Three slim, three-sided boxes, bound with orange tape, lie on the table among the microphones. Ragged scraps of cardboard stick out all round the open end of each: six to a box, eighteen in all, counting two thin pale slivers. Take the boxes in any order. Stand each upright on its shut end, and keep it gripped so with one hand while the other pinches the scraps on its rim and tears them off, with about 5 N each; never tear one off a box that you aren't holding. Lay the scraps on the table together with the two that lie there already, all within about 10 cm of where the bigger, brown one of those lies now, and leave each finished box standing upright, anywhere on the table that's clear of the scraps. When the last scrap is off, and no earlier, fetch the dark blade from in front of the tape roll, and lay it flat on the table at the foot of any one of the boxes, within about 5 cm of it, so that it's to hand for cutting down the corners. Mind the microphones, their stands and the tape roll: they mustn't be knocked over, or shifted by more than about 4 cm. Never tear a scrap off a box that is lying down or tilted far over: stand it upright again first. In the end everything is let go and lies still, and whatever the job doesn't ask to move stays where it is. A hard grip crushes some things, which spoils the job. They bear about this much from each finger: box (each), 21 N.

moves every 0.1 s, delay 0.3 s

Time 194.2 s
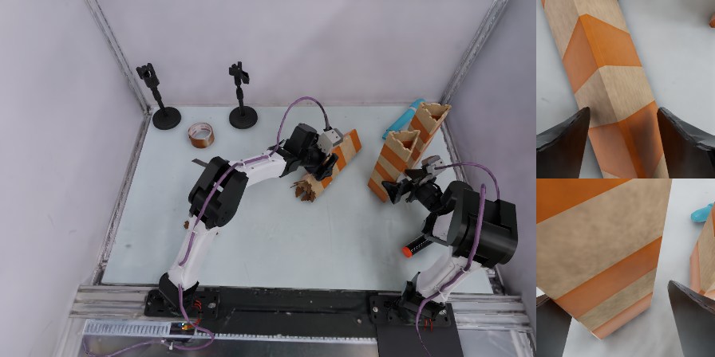C558 R589717383453510587588505547085 L540730403571561536548495412061

R496462461502493486500 L425451484503477500500
R494452471506494479500 L420469485502475502500
R489436484512496470500 L419476489504474502500
R486429489515497464500 L420476490505474502500
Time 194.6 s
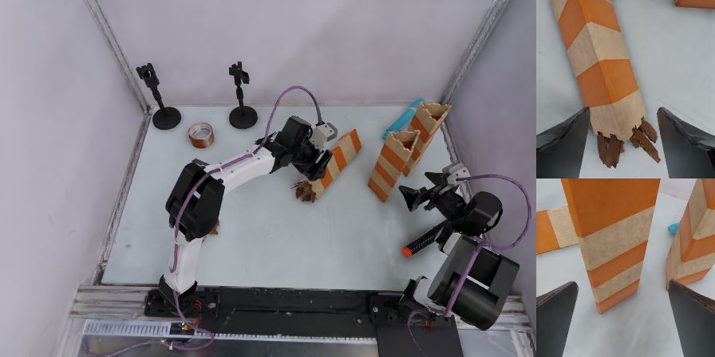C558 R595701369456507589589492545085 L525713388564568534556488418061

R476437494512497461500 L421473488508474501500
R469446499508497458500 L422471487509474501500
R462464509502494456500 L421474486509474501500
R463481516497494454500 L421477485509474502500
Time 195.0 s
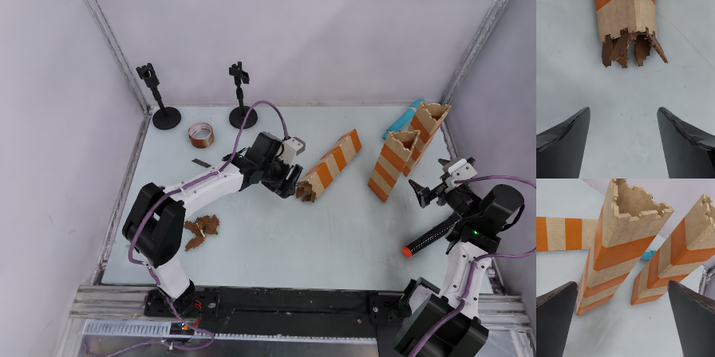C558 R592678365455506589580458543085 L503714375552576538570487430061

R463504526492493454500 L420482483508474503500
R465520532488492454500 L420486479506474504500
R465535536486491454500 L421488477506474505500
R465539538486490455500 L421490475505475506500
